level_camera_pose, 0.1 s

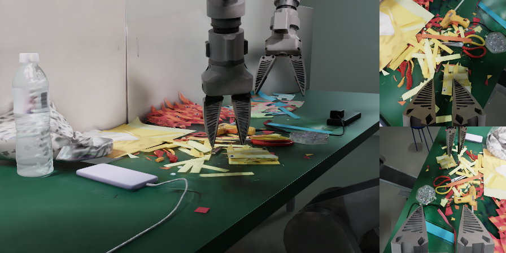R 250 120 1191, -12 93 -35, -95 0 33, 119. L 81 194 912, 5 96 27, 99 -7 8, 56. Camera 239, 0 18 98, 100 0 0
R562530548488593465405500533119 L520549478505596527599493508056

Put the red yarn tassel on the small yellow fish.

R562530548488593465406500533120 L503543479499599517599499514051
